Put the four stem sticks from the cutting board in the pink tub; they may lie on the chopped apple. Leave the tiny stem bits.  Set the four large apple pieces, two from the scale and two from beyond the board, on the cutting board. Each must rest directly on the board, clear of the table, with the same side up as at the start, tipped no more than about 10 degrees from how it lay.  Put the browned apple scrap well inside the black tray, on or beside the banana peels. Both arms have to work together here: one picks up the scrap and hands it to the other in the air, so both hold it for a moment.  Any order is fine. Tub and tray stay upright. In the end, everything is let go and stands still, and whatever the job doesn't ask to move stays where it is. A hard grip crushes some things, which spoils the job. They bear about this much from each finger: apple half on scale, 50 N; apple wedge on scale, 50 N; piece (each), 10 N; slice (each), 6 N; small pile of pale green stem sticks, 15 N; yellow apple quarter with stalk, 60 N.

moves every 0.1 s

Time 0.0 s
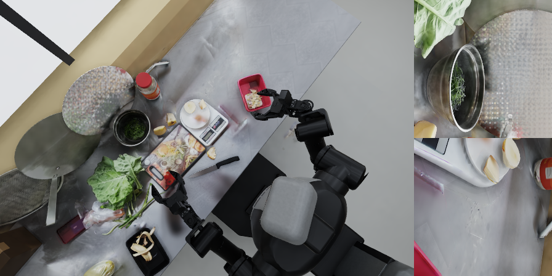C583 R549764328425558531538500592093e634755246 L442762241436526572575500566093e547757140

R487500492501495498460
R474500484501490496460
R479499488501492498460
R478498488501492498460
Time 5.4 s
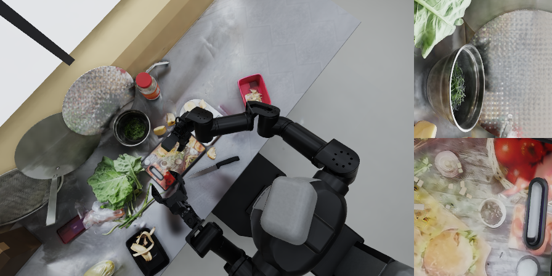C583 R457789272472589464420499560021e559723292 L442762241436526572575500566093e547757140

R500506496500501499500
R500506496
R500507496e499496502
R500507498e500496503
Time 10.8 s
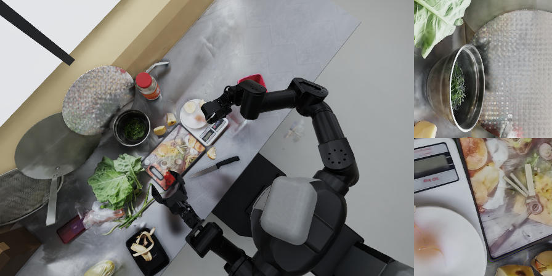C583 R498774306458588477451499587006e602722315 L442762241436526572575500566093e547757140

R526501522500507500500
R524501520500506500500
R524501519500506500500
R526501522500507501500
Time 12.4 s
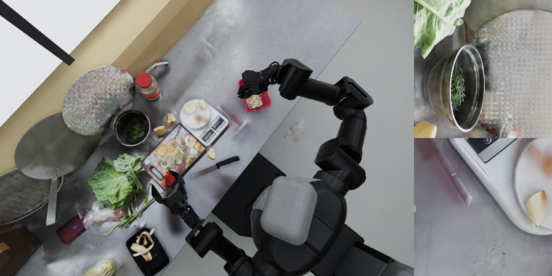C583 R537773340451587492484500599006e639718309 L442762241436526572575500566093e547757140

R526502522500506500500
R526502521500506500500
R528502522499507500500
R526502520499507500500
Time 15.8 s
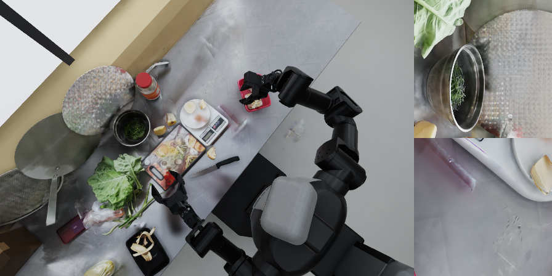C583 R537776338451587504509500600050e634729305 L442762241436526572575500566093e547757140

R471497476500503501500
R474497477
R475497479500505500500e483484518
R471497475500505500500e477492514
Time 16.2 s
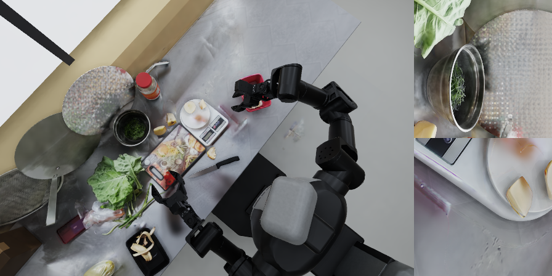C583 R527776330450586507513500599050e628728308 L442762241436526572575500566093e547757140

R473497475500505499500e473499509
R471498473499504500500e469507503
R470499474499503500500
R474500476499503500500
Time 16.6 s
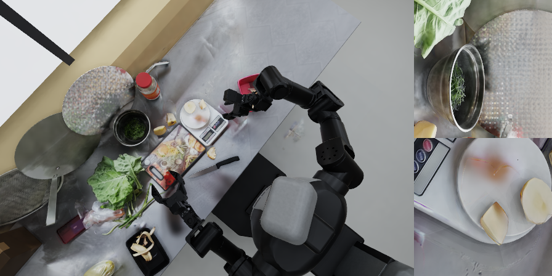C583 R516775320451587510519500598050e617729310 L442762241436526572575500566093e547757140

R475500477499503500500e483497505
R474501476500503500500e485492507
R479502478501502499500
R477502475500502499500
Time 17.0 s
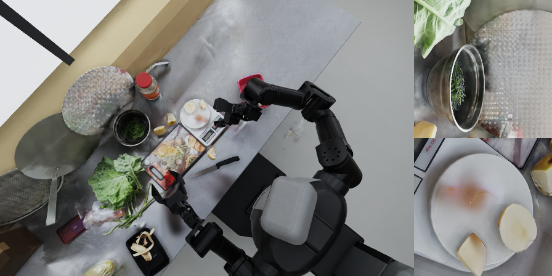C583 R506775311451587513524500597050e609729310 L442762241436526572575500566093e547757140

R474501475499504500500
R476500475499503500500e479499500
R477500476500502500500e479498500
R475500476501503499500
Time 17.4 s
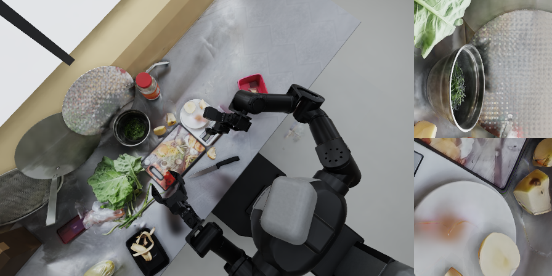C583 R496775302452586515530500595050e600730309 L442762241436526572575500566093e547757140

R476501475
R476501475499502500500
R475500477500504500500
R476501475500503500500e476497495
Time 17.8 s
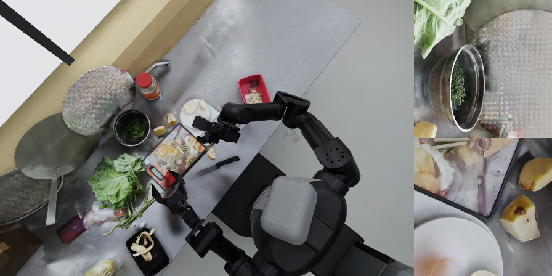C583 R486775292453587517535500594050e589733304 L442762241436526572575500566093e547757140

R476503476500503500500e477495496
R475504477501503500500
R476505476
R478510478499503500500
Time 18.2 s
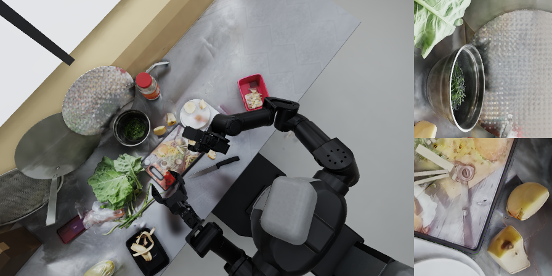C583 R476777283454586520539500592050e579733300 L442762241436526572575500566093e547757140

R479514481500505500500e480499489
R482516480500504499500e481497491
R489510488
R492510492
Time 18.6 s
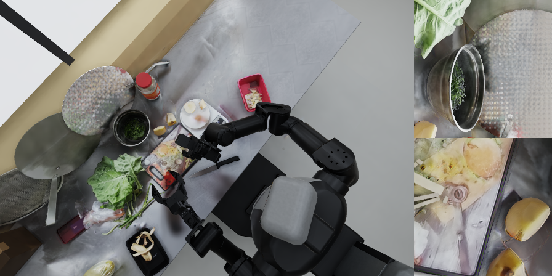C583 R470782277455587522543500590050e573732296 L442762241436526572575500566093e547757140

R493512494500501500500
R495513493e495496500
R497512494e496494503
R498509498501501500500
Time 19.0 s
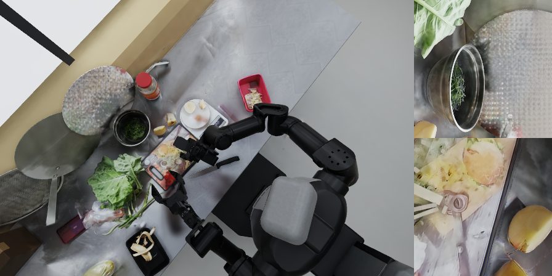C583 R468786275455586522545500589050e571732296 L442762241436526572575500566093e547757140

R498507498
R498507496
R498506496e496494503
R499506497e496492505
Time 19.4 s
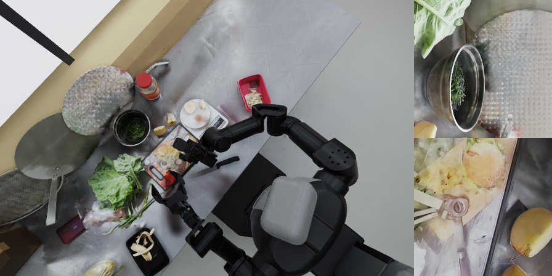C583 R467788273455586522545501589050e570731295 L442762241436526572575500566093e547757140

R499505499
R499505500
R499503499
hold
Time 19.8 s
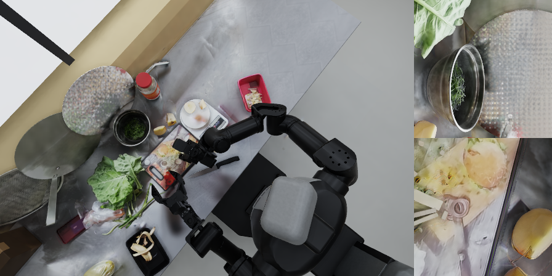C583 R467790273455586523545500589050e570730296 L442762241436526572575500566093e547757140

hold
hold
R500501501500497500473
R500502503500493500473
R501502506500494499479
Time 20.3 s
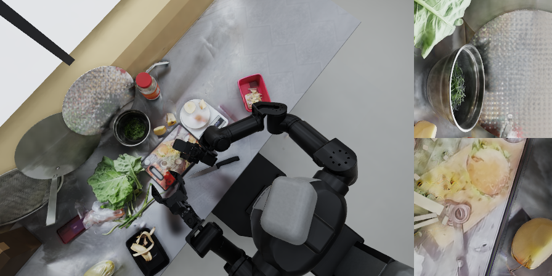C583 R466790273454587520540500592028e570729297 L442762241436526572575500566093e547757140

R500502507500494499492
R500502505500492500500
R501502508501492500500
R501502507501493500500
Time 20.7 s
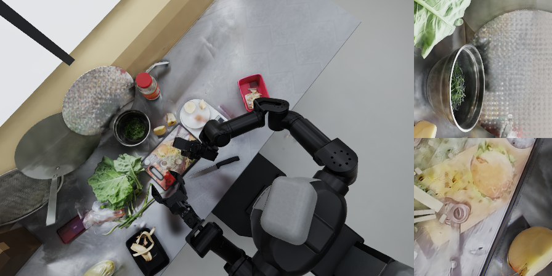C583 R466791274452587514529501596024e571726300 L442762241436526572575500566093e547757140

R500502506501493500500
R501503506500491500500
R501503506500491500500
R501504507501495500500
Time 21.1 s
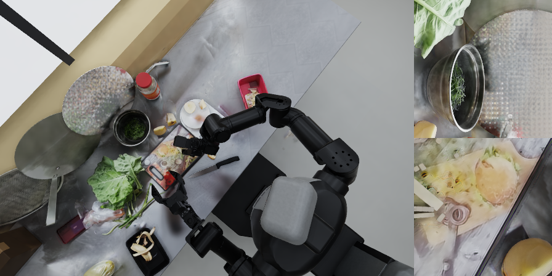C583 R466792276451587508518501598024e571723303 L442762241436526572575500566093e547757140

R501504504
R502505503500498499500
R501505503
R500505504
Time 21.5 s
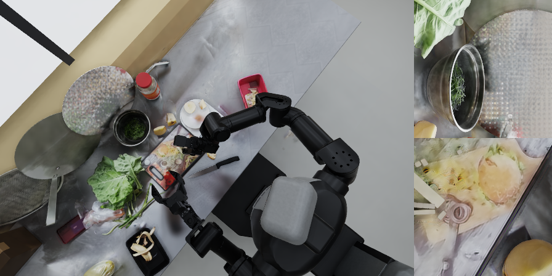C583 R466794277451587507515500599024e571723303 L442762241436526572575500566093e547757140

R501505501
R501506500
R501507499
R501507499
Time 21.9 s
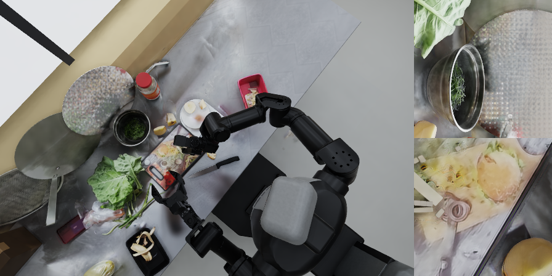C583 R465795277450586507515500599024e571723303 L442762241436526572575500566093e547757140

R503508499
R500500500500500500500
R500500500
hold
hold
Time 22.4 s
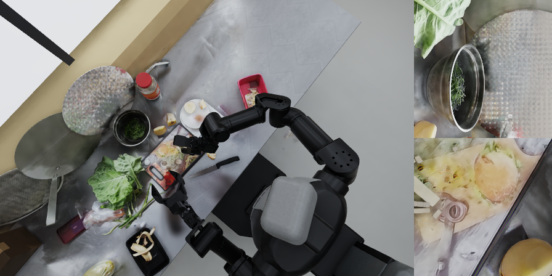C583 R465795277450586507515501599024e571723303 L442762241436526572575500566093e547757140

R501501500500500500484
R501500500500500500484
R501500500500500500489
hold
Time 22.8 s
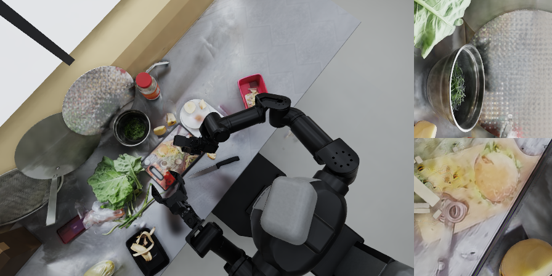C583 R465795277450586507515500599009e571723303 L442762241436526572575500566093e547757140

R501494501
R502487502
R501475504
R500466506
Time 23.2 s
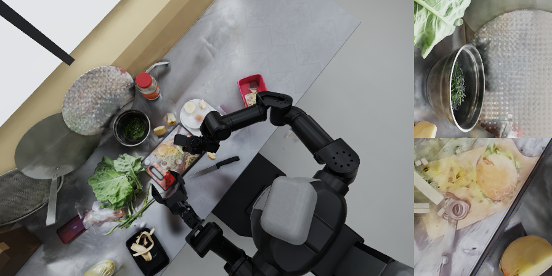C583 R467790277451587507515501599009e571722304 L442762241436526572575500566093e547757140

R498476504
R497490503
hold
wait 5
R510490508
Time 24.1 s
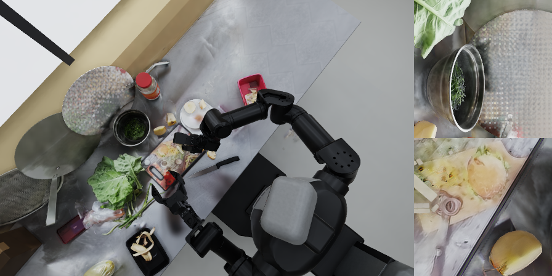C583 R467785278450586507515501599009e573720306 L442762241436526572575500566093e547757140

R520481517
R524480524500499500500
R525483523
R522487520
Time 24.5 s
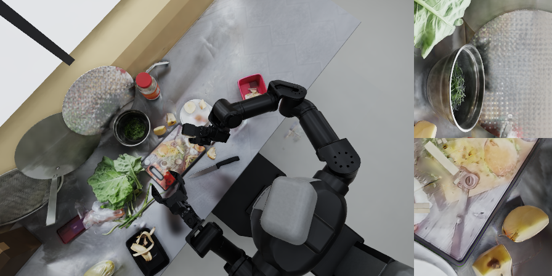C583 R477779287450586507514501599009e582717313 L442762241436526572575500566093e547757140

R522492519
R525495520
R525498520500499500500e526500507
R525499519e527501506
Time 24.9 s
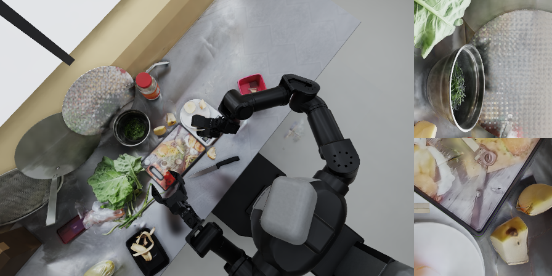C583 R486776295450586506513500599009e592715317 L442762241436526572575500566093e547757140

R527500521
R525500521
R525501520500499499500
R527501520
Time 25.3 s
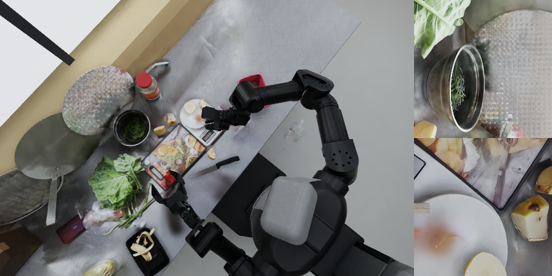C583 R497776304450586505512501599009e604712320 L442762241436526572575500566093e547757140

R525500521
R526500521
R527501522500499500500
R525501521
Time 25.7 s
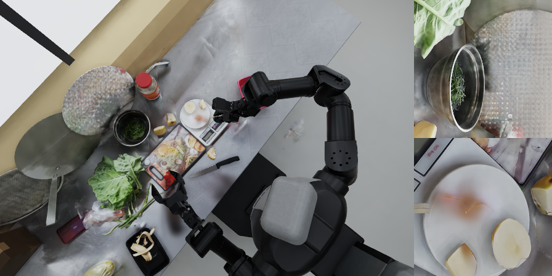C583 R507776313450586505511501599009e615708321 L442762241436526572575500566093e547757140

R526501520e526494498
R528501521e528493497
R526501521
R525501520501499500500
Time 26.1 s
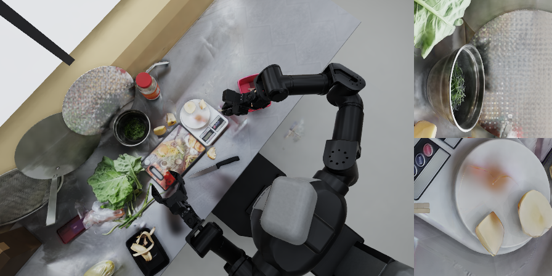C583 R517776321450586505510501599009e626704320 L442762241436526572575500566093e547757140

R527501521
R526501521
R526501520
R527501521
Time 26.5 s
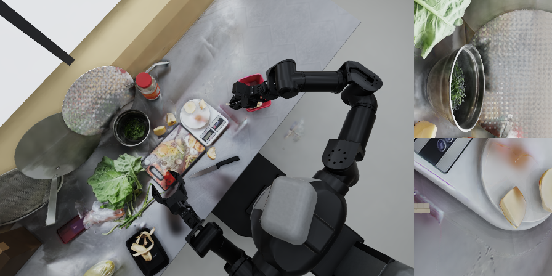C583 R527776330449586505509500600009e636697319 L442762241436526572575500566093e547757140

R526501521500499499500
R527502520
R529503522
R528504521
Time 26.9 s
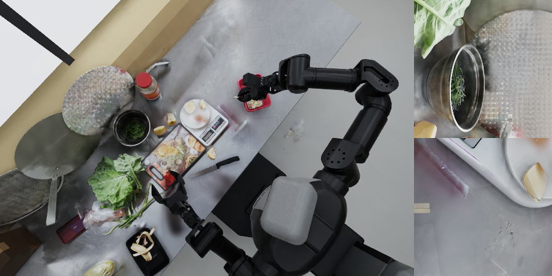C583 R537775338449586504508500600009e644690316 L442762241436526572575500566093e547757140

R528504520
R529503521
R529504521500500499500
R527508520
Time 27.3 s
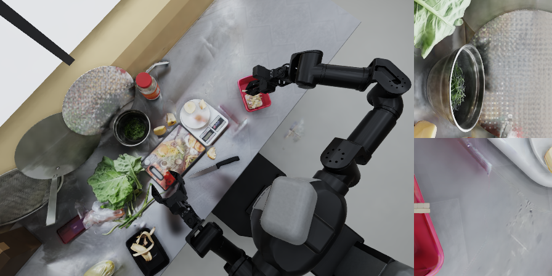C583 R547776347449586504507500600009e649684313 L442762241436526572575500566093e547757140

R527512519500499499500
R525513517
R515517509
R507519503
